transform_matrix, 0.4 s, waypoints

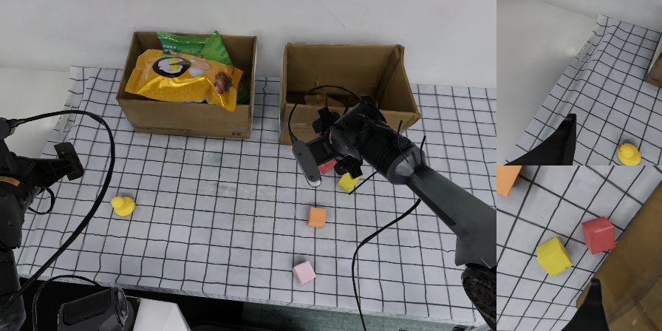R 366 -99 149, 38 -4 -93, 79 53 30, 65. L 202 396 296, 65 35 -68, 46 -89 -2, 99. Camera 2 41 787, 43 4 -90, 11 -99 1
right matrix: -0.480 0.792 0.378 0.366 0.845 0.532 -0.043 -0.099 -0.235 0.299 -0.925 0.149; gripper: 0.065
left matrix: 0.609 0.460 0.646 0.202 0.297 -0.888 0.352 0.396 0.735 -0.023 -0.677 0.296; gripper: 0.099

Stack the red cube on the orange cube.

right matrix: -0.812 0.485 0.325 0.367 0.452 0.874 -0.176 -0.103 -0.370 0.004 -0.929 0.085; gripper: 0.064
left matrix: 0.613 0.453 0.647 0.201 0.290 -0.891 0.348 0.396 0.735 -0.025 -0.678 0.296; gripper: 0.100
